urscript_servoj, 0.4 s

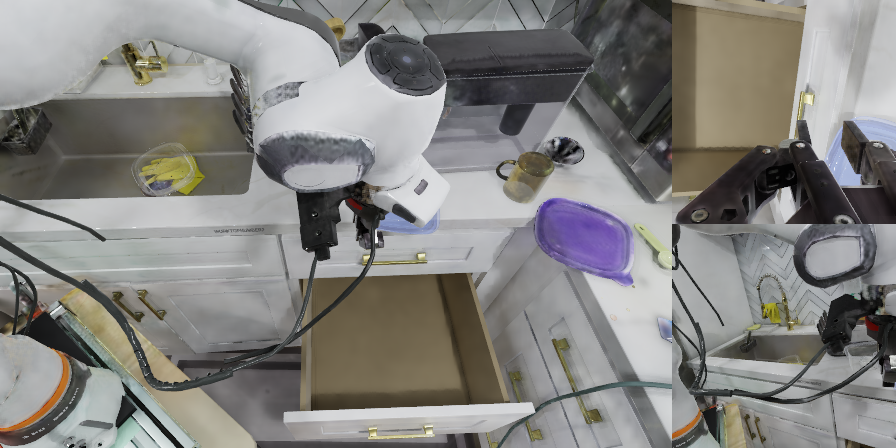R joints 2 0 -36 -124 19 126 0, 478 -269 92, 16 18 -97, 69 68 24, 29. Camera 163 -448 569, 49 36 -79, 59 -81 0
servoj([0.0289, 0.0037, -0.6359, -2.1576, 0.3246, 2.1931, -0.0065])
rq_move(170)

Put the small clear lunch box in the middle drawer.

servoj([0.0851, 0.0279, -0.5713, -2.0995, 0.3272, 2.1713, 0.0103])
rq_move(172)
